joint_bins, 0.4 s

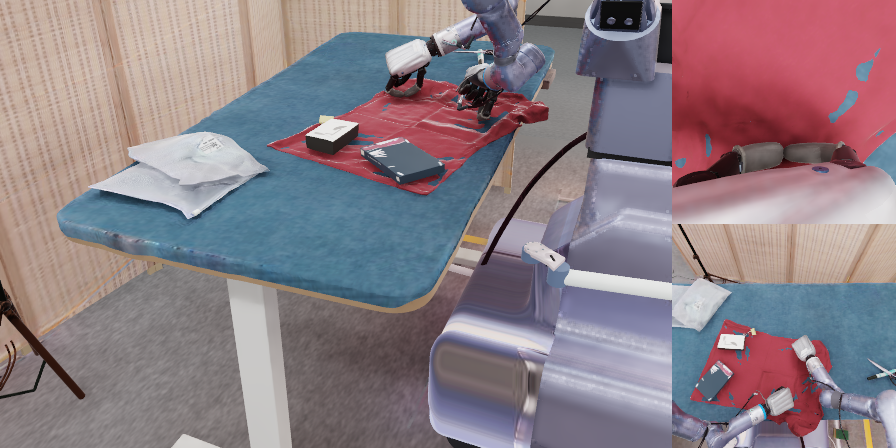R joints 63 -101 7 -67 -36 45 -56, 482 -112 4, 1 0 -100, 84 54 1, 0, tips -4 104 106, -20 113 136, -22 84 85, -39 81 76, -54 84 60. L joints -62 -105 8 -93 62 55 67, 263 -20 5, 2 -3 -100, 33 -94 3, 0, tips 0 103 105, 21 114 136, 26 84 89, 39 86 72, 55 88 60. Camera -68 1408 565, 39 -78 -50, -90 -43 -4

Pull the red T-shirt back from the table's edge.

131 126 129 132 128 125 129 0 128 128 128 128 128 128 128 128 128 128 128 128 128 128 128 127 129 128 129 128 126 127 0 128 128 128 128 128 128 128 128 128 128 128 128 128 128 128
